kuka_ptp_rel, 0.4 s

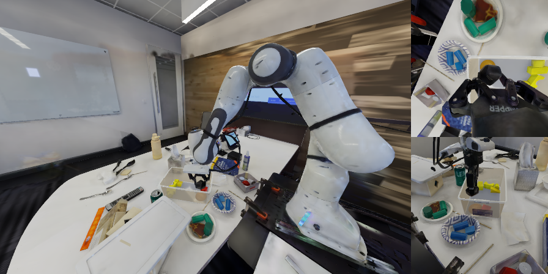R joints 16 34 -2 -127 -2 157 73, 494 117 121, -8 -6 -99, 84 54 -10, 59. Camera 81 547 649, 63 -70 -34, -74 -68 3

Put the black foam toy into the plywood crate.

PTP_REL {A1 0.25, A2 -0.17, A3 -0.17, A4 -0.11, A5 0.14, A6 0.07, A7 -0.05}
GRIP(19.0)
